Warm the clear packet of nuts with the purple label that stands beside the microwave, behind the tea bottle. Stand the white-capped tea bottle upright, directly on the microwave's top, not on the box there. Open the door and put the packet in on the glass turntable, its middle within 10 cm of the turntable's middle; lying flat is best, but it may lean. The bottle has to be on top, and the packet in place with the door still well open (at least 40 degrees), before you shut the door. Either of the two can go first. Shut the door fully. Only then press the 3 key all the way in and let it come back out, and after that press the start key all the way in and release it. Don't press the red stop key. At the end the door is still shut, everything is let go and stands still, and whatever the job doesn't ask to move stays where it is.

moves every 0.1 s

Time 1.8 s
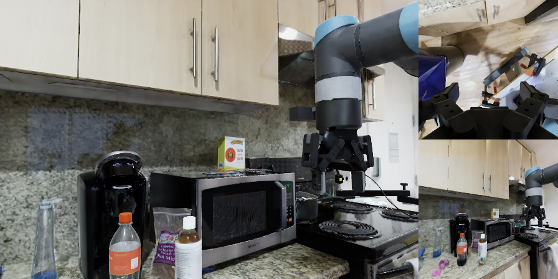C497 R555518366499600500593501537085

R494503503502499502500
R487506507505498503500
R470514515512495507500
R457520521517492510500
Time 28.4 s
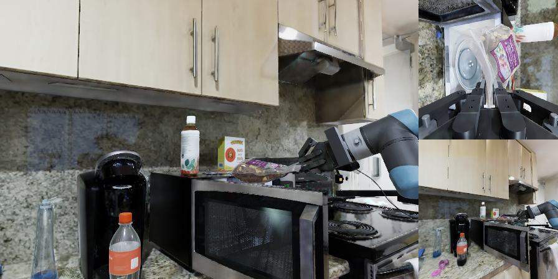C497 R559513441430536562478407530008

R515573517498505506492
R511573515498504505492
R506570512498503504492
R506565510499502503492
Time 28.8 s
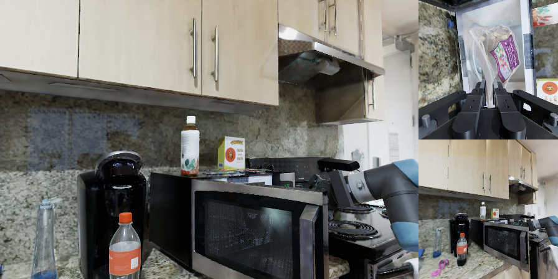C497 R562539446431533564485407533008

R504547507
R504532505499501502492
R502514502
R501507500
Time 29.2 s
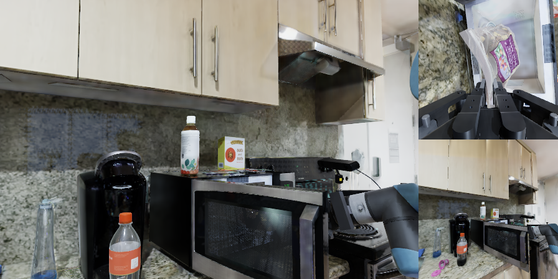C497 R563549448431532565487407533008

hold
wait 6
R495500505
R489500510
R474501524
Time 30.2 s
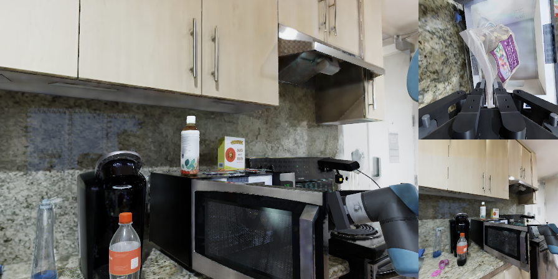C497 R561549450431532565488407534008

R463501534499500499492
R450502545
R447501548499500498492
R444503550499500498492
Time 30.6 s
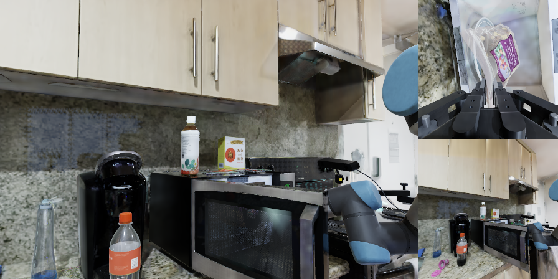C497 R545550466432534565486407535008

R445504550498500498492
R449507547497500498492
R454508544497500498492
R458509540498500497492
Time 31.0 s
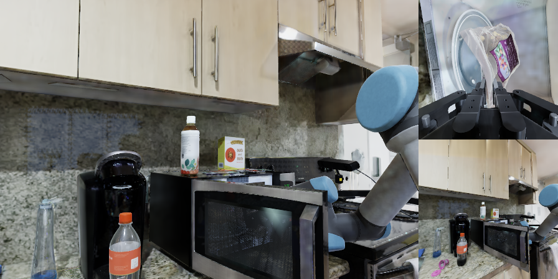C497 R527552482433538564484409537008

R460511539498500497492
R469514529498500497492
R477517521497500497492
R486517511497500498492
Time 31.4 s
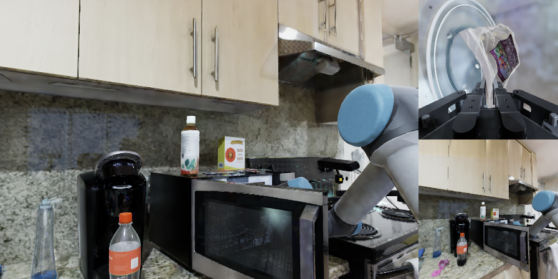C497 R517557492434542563481410540008

R489515509498500498492
R494509504
R497504502
hold
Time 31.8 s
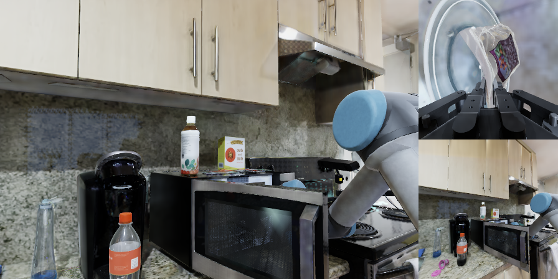C497 R515560494435543562480411541008

hold
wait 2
R499501501500499500526
R499501501500499500526
R499501500500500500526
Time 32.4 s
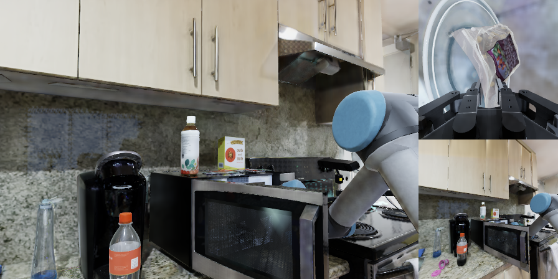C497 R515560494434543562480411541025

R500501500499500500515
hold
hold
hold
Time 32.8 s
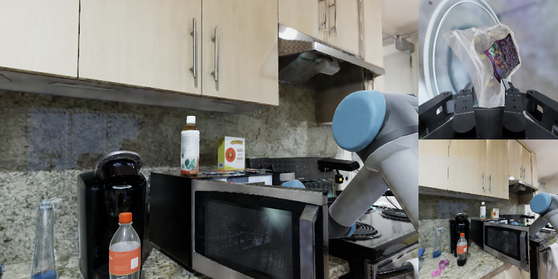C497 R515560494434544561479411542034

hold
R506498495
R511496490
R523493478
R531491471
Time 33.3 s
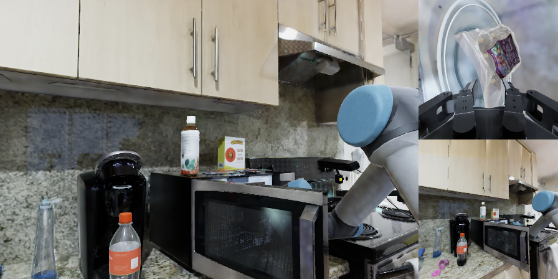C497 R520559489434544561479412542034

R542489462
R547487459
R549479454500502498466
R548472453500504497466
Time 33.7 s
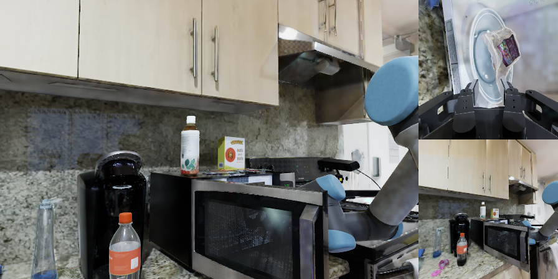C497 R536554474436545562479412542024

R538456457498507495469
R529445462497509493483
R515433469496512491500
R508430472496513490500
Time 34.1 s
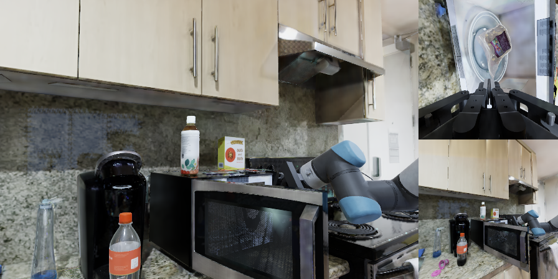C497 R546534461448553567476416548001

R501430472495514490500
R499432468495513490500
R491443456496513492499
R485451447497511493499
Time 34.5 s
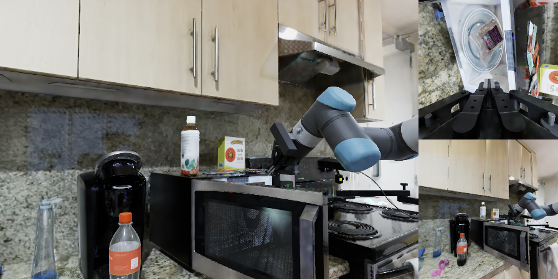C497 R544512448466562571476422557001

R477469437498509496499
R473480434498507497499
R469494431499505499499
R468498431500505500499
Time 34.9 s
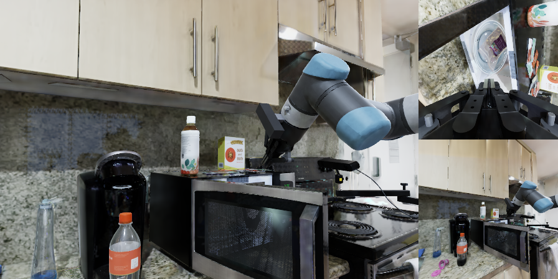C497 R535505425475564572478424561001

R469501431500504500499
R469502430500504500499
R472508436500503500499
R474513442500503500499
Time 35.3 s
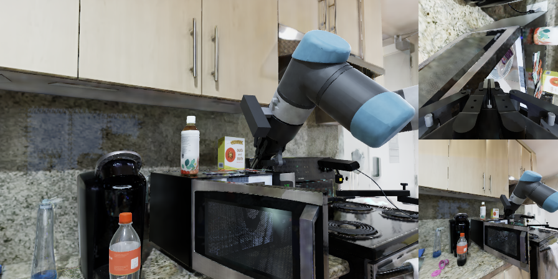C497 R524507401478564574481423561001

R485531463
R493545478
R508545500500495500499
R515534508500491500499
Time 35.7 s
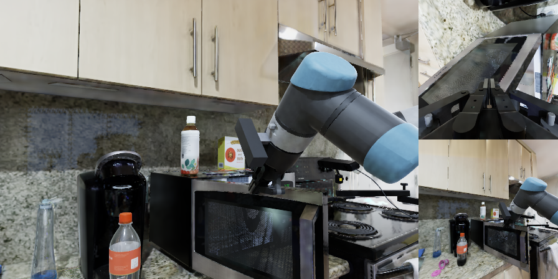C497 R522520395477564573480423561001

R525517519500489500499
R527508523500490500499
R531500531500492500499
R532500536500493500499
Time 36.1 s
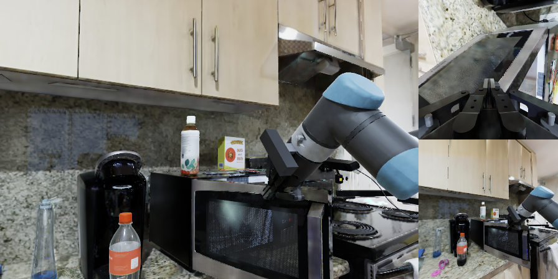C497 R532523404468564570473423558001

R532500544500494500499
R531501549500493500499
R527501555500493500499
R524501557500492500499
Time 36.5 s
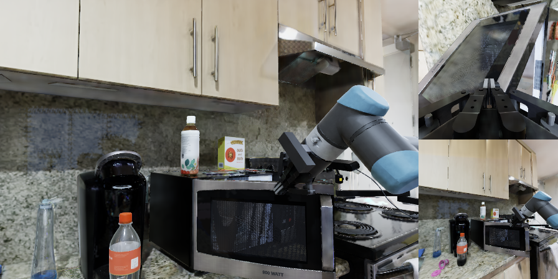C497 R543523421462564567468423556001

R517500559500492500499
R513500560500492500499
R505500561500493500499
R501500561500493500499
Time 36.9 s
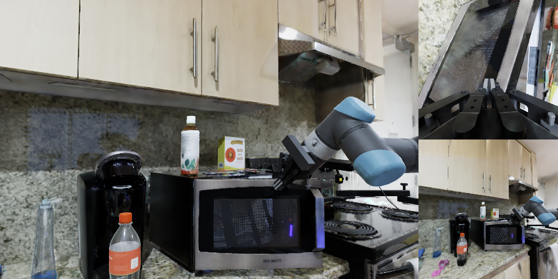C497 R547523443456564563463423552001

R495500555500493500499
R493500549500494500499
R491501540500495500499
R491501536500496500499
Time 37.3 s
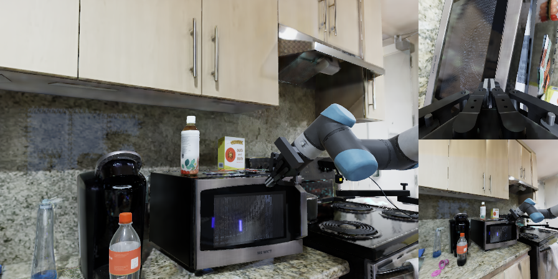C497 R544523459451564559459423549001

R491501526500496500499
R493501521
R494501515499498500499
R495501514
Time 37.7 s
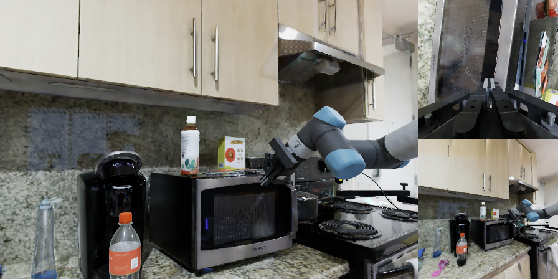C497 R541523467449564558458423548001

R494501512499498500499
R494501513
R494501512500498500499
R494501511
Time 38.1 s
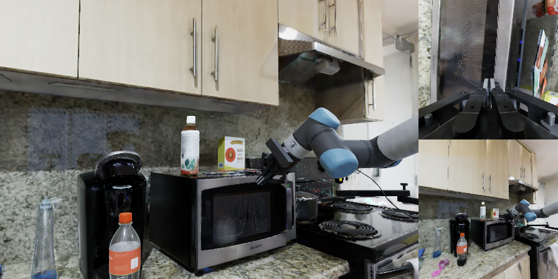C497 R539523471448564557457423548001

R497501506
R498500503
hold
hold
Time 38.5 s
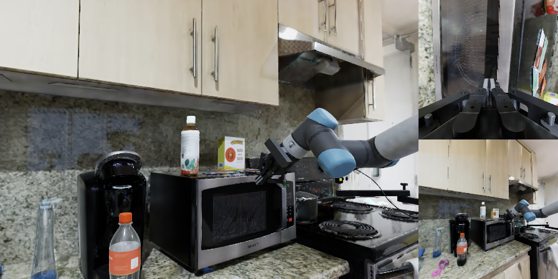C497 R539523472448564557457423547001

hold
hold
R506502496500499500540
R512503492500499500540
R530509489501503500540
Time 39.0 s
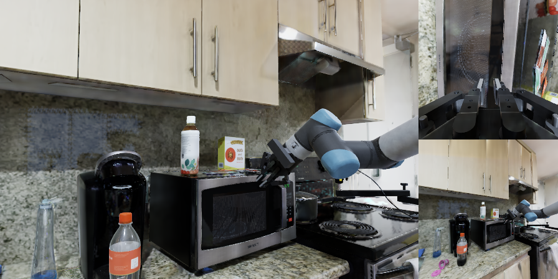C497 R542524470448564556456423547020

R542514489503508501540
R556523503506517503540
R559528518508523504533
R561534530509527505521
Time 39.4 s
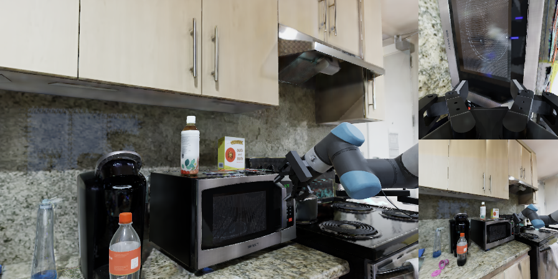C497 R560532473459558571469418549065

R560536531509527505510
R555541534508523505500
R550545535507520504500
R538549535504512502500
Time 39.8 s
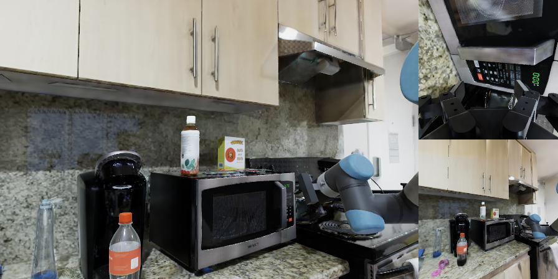C497 R579546485478548585487412546070

R528549533502507501500
R516538525
R510526517
R504511507
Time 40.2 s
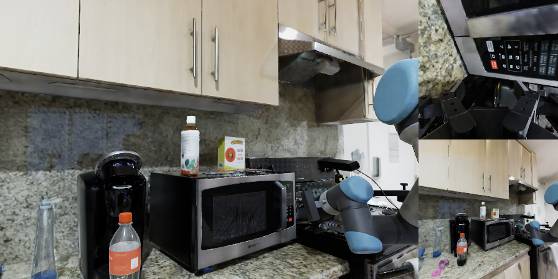C497 R585559493481547586489412546070

R503505503
hold
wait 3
R498502507
R496505514
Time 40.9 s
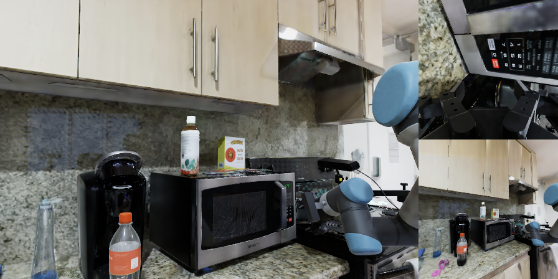C497 R585559495481547586489412546070

R491506522
R488506524
R489503518
R492502511
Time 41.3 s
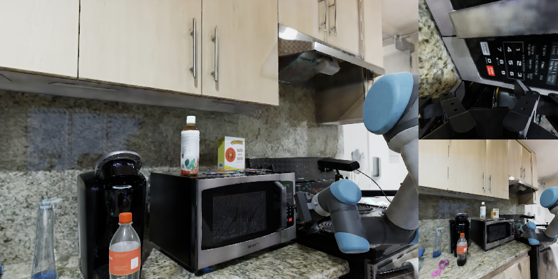C497 R582561502481547586489412546070

R495500505
R495501505
R496501504
R496501504
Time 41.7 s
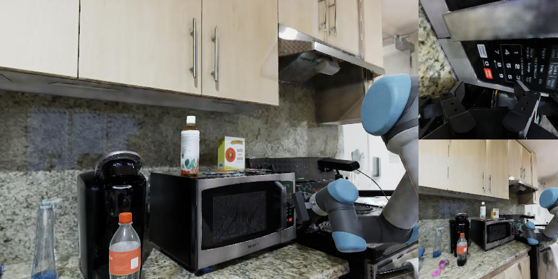C497 R581561504481547586489412545070

R497501502
R497501501
R498501500
R498501500
R498501500
R498501500
R498501500
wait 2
R503500493
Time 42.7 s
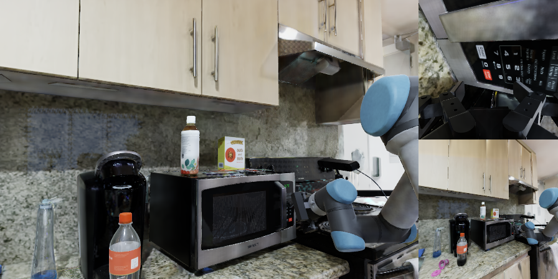C497 R580561504481547586489412546070

R507500487
R504508478498496500500
R498516474496492499500
R489525474494488498500
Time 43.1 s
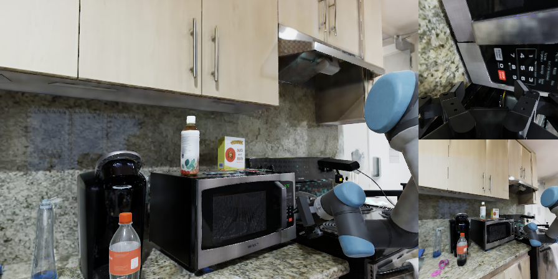C497 R580565497476550583486414548070

R484528477493487498500
R483521494496492499500
R486513507498496499500
R491503513
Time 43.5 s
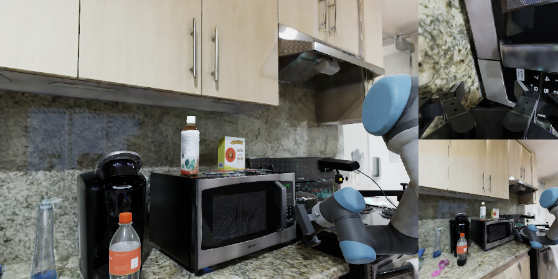C497 R574572495469555578480416551070

R495501508
R497499505
R498500505
R497499505
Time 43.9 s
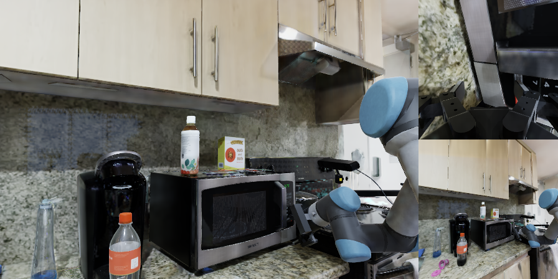C497 R573572497469555578479416551070

R498500504
R498500503
hold
hold
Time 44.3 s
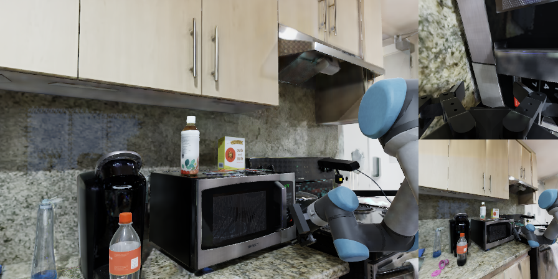C497 R572572498469555578479416551070

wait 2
R504499495
R508498489
R517490474500501500515
R523482464501501500515
R526473457501500500513
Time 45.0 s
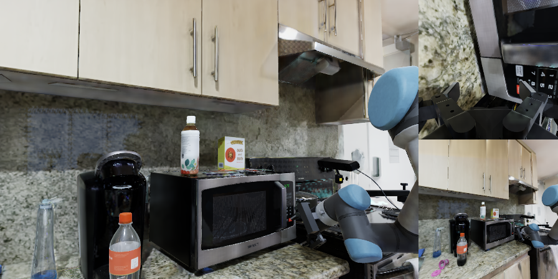C497 R578569488469555578480417551084

R525470458
R518475468
R513482477
R506492490
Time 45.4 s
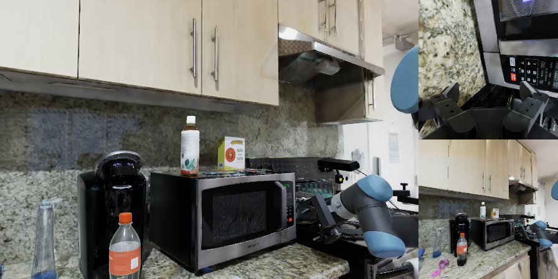C497 R583562478469555578479416551085

R504496495
R502499500
R502499500
hold
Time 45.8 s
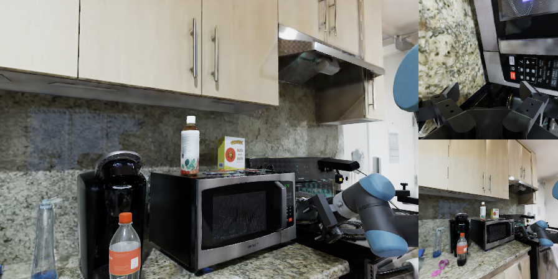C497 R584561477469555578479416551085

hold
hold
hold
hold
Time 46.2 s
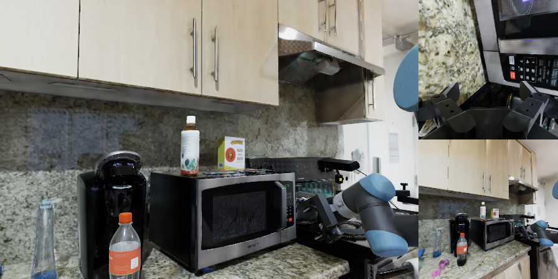C497 R584561477469555578479416551085

hold
hold
hold
hold
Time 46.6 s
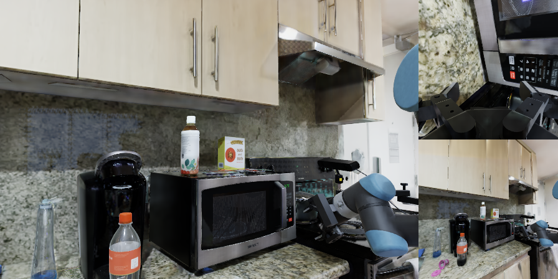C497 R584561477469555578479416551085

done
